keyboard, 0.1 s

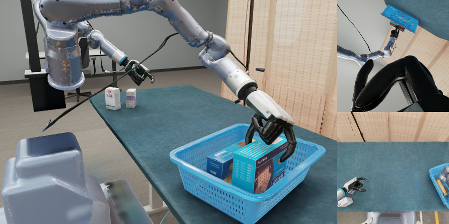R 225 289 592, 1 100 0, 68 0 -73, 76, tips -24 82 130, -33 144 136, -34 78 85, -46 79 69, -62 78 62. L -113 236 1242, 43 -1 -90, 80 47 38, 77, tips 25 83 128, 39 146 134, 37 79 83, 48 81 66, 63 82 57. Camera 414, 0 30 95, 100 0 0

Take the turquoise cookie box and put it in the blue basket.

R> a1 r6 z7 L> z6
